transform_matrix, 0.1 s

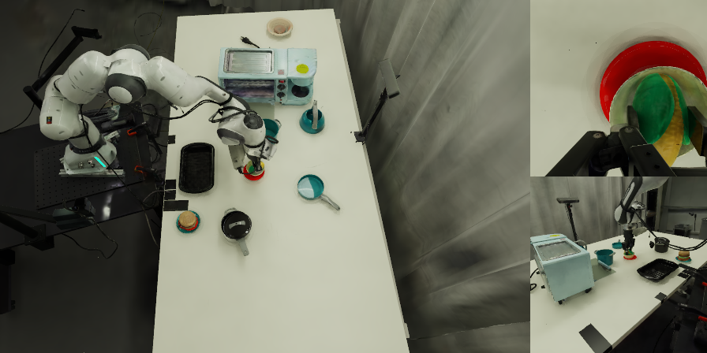R 638 -239 43, -1 1 -100, 3 100 1, 43. Camera 474 -960 1403, 12 43 -89, 96 -29 -1
matrix: -1.000 0.028 -0.006 0.638 0.028 1.000 0.009 -0.239 0.006 0.009 -1.000 0.043; gripper: 0.043

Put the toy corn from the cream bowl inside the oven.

matrix: -0.999 0.035 -0.003 0.639 0.035 0.999 0.009 -0.239 0.003 0.009 -1.000 0.065; gripper: 0.003
